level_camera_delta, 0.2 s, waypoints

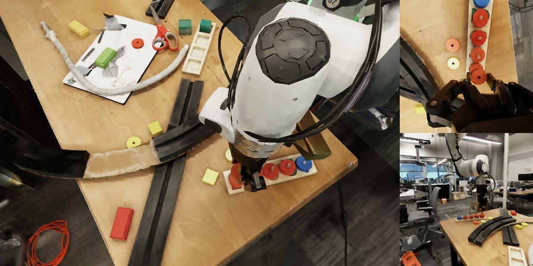R 82 527 182, 0 100 0, 23 0 -97, 36. Camera 606, -1 89 45, 100 1 0

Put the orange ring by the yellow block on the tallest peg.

R499507500500500500464
